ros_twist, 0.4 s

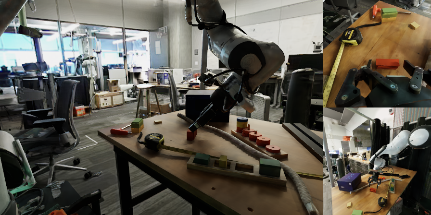R 570 132 42, -36 61 -71, 86 51 0, 80. Camera 61 -304 257, 63 75 -21, 76 -65 -3

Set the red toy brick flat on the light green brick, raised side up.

twist: {linear: {x: 0.000, y: 0.001, z: -0.030}, angular: {x: 0.00, y: 0.01, z: -0.02}}
gripper: {position: 0.080}
